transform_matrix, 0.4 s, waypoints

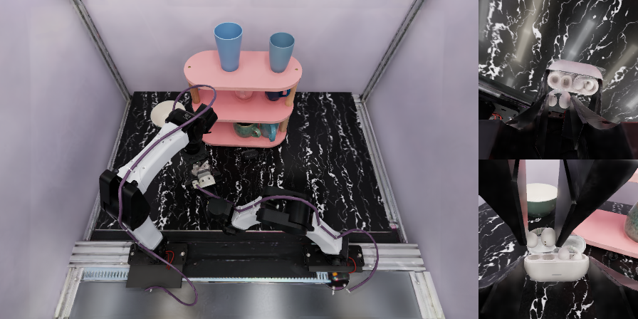R 266 160 144, 93 34 13, 33 -94 6, 68. L 269 177 187, 23 21 -95, 45 -89 -8, 25. Camera -167 14 973, 50 1 -87, 1 -100 -1
right matrix: -0.140 0.331 0.933 0.266 0.013 -0.942 0.336 0.160 0.990 0.059 0.127 0.144; gripper: 0.068
left matrix: 0.864 0.448 0.229 0.269 0.407 -0.890 0.206 0.177 0.296 -0.085 -0.951 0.187; gripper: 0.025

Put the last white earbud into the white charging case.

right matrix: -0.140 0.332 0.933 0.265 0.019 -0.941 0.338 0.161 0.990 0.065 0.126 0.144; gripper: 0.028
left matrix: 0.838 0.471 0.275 0.276 0.421 -0.879 0.222 0.183 0.346 -0.070 -0.936 0.189; gripper: 0.015
